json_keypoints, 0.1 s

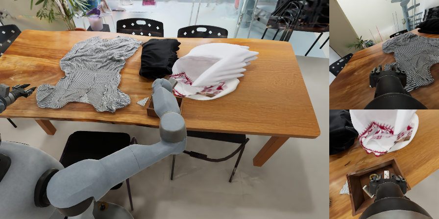R 669 -409 25, 34 -16 -92, -43 -90 -1, 39. L 628 477 101, 89 4 -45, -11 -94 -31, 39. Camera -118 -487 1035, 60 10 -80, 17 -99 0
{"right": {"points": [627.9, -390.1, 135.6, 682.1, -382.6, 24.8, 656.4, -435.9, 24.4]}, "left": {"points": [521.1, 471.6, 155.3, 624.5, 448.5, 91.6, 631.3, 504.6, 110.0]}}

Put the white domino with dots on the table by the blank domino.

{"right": {"points": [629.9, -391.7, 127.4, 684.0, -384.2, 16.4, 657.9, -438.0, 16.2]}, "left": {"points": [521.2, 471.8, 155.5, 624.5, 448.1, 91.7, 631.5, 505.0, 110.4]}}
